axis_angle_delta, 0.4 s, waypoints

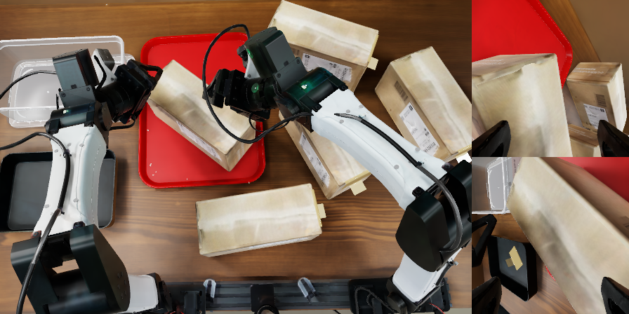R 379 98 210, 26 66 -70, -2 -72 -69, 71. L 429 241 203, 65 -43 -63, 37 -55 75, 61. Camera 34 67 920, 30 1 -95, -4 -100 -2

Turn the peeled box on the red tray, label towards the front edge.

right position: -4.4 -2.6 0.0; rotation: -0.45 -0.33 -0.83 8.6; gripper: 7.2
left position: 3.1 0.1 0.6; rotation: 0.09 -0.22 -0.97 24.8; gripper: 6.2
